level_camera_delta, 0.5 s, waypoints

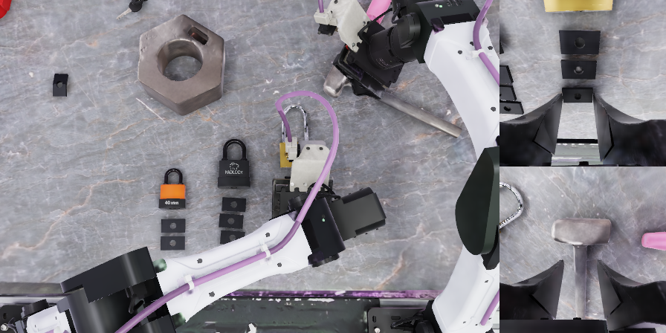R 195 802 282, -40 91 11, 44 9 89, 48. L 81 831 36, -3 94 33, 100 3 0, 41. Camera 851, 0 99 15, 100 0 0

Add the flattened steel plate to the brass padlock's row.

R500500500500500500501 L503498504501501499490
